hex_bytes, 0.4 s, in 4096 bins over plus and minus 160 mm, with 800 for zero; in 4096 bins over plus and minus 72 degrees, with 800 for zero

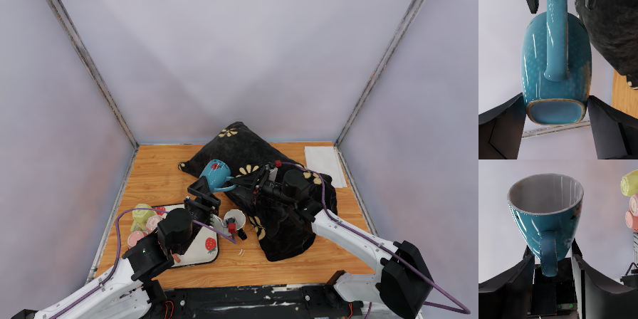R -10 577 351, -90 5 44, -4 98 -19, 39. L -102 562 332, 42 19 89, -9 98 -16, 63. Camera 891, 1 79 62, 100 -1 0

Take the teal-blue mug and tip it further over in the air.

8008037FA8038047FCFFF7F78017FF8008027FCBF0
